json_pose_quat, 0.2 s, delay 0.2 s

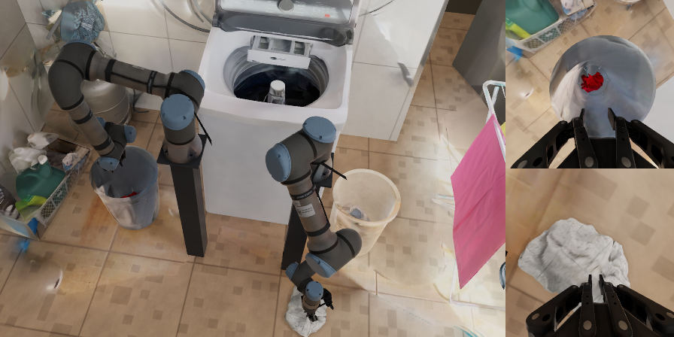R -267 -357 49, 2 -2 -100, -87 -50 -1, 18. L 142 649 452, 2 -6 -100, 77 -63 5, 50. Camera -1080 -152 2264, 59 7 -80, 15 -99 3
{"right": {"position": [-0.267, -0.357, 0.049], "rotation": [0.004, 0.866, -0.499, 0.015], "gripper": 0.018}, "left": {"position": [0.142, 0.649, 0.452], "rotation": [0.031, 0.903, 0.428, -0.004], "gripper": 0.050}}

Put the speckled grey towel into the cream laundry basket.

{"right": {"position": [-0.264, -0.363, 0.050], "rotation": [0.001, 0.834, -0.551, 0.006], "gripper": 0.035}, "left": {"position": [0.142, 0.648, 0.452], "rotation": [0.031, 0.903, 0.429, -0.004]}}
